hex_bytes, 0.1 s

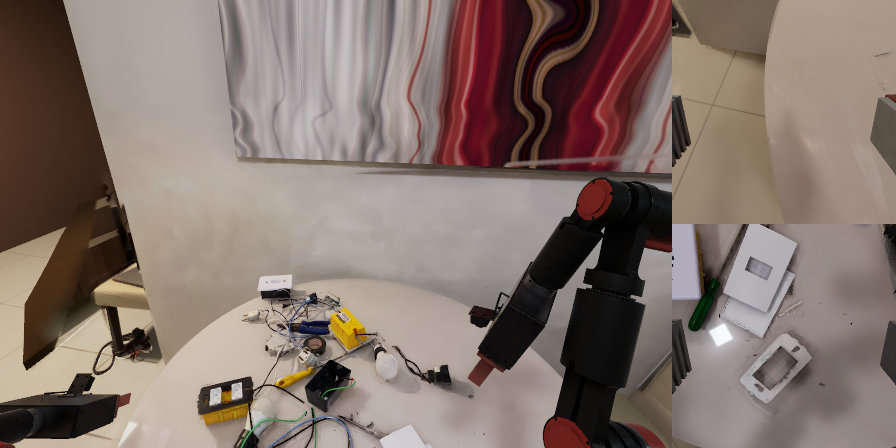R 239 397 386, -20 97 16, 64 0 77, 70. L -451 558 445, 1 65 76, 100 -1 -1, 70. Base. Head 0 23. Camera 690, 0 39 92, 100 0 0

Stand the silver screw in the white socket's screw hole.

80080080080080080000080080080080080080000083A7F080D800800
